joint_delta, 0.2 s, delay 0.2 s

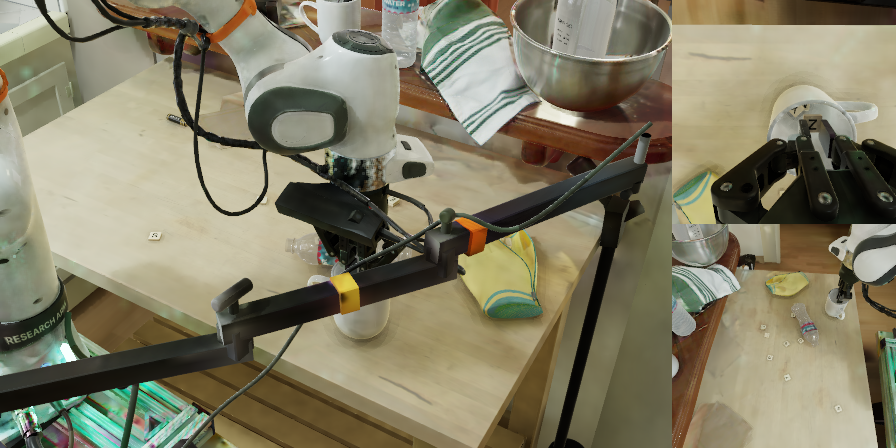R joints -30 -3 -16 -147 -2 145 -49, 308 -320 92, -1 -1 -100, -8 100 -1, 17. Camera -375 -796 811, 64 48 -60, 60 -80 0

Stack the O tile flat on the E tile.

R501526497509531512473515
